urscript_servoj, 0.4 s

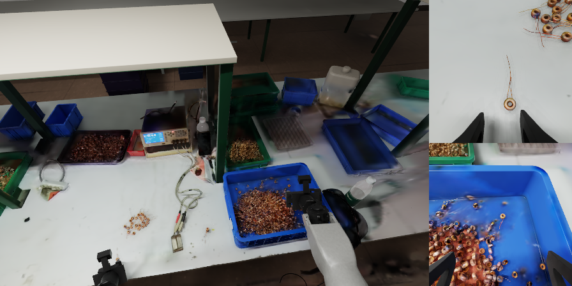R joints 5 -8 0 84 0 -28 0, 597 -299 155, 78 -8 -62, 1 -99 14, 89. L joints -26 10 12 -82 17 12 -7, 350 460 28, 67 30 -68, 35 -93 -8, 33. Torso joints -80. Base. Camera 158 61 975, 66 0 -75, 0 -100 0
servoj([0.0789, -0.1393, 0.0015, 1.4644, 0.0035, -0.4941, -0.0073]) # right
rq_move(3) # right
servoj([-0.4532, 0.1747, 0.2056, -1.4266, 0.2929, 0.2090, -0.1197]) # left
rq_move(162) # left
set_torso([-0.080])
set_base([0.000, 0.000, 0.0000])

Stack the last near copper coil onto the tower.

servoj([-0.4172, 0.1769, 0.1974, -1.3807, 0.2929, 0.1931, -0.1177]) # left
rq_move(159) # left
